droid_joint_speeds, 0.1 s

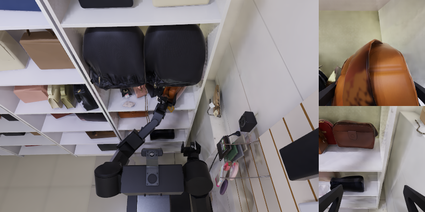R joints 31 9 -1 -124 -8 -4 22, 291 -236 214, 94 0 -34, 1 -100 0, 84. L joints 39 2 -48 85 10 21 -11, 561 -109 457, 84 -46 28, -43 -89 -15, 81. Camera -140 -46 1446, 51 1 -86, -2 -100 -2

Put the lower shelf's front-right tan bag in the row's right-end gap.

[0.00, 0.00, 0.00, 0.00, 0.00, 0.00, 0.00, 0.15, 0.00, -0.03, -0.01, -0.02, 0.02, 0.02, -0.02, 0.00]
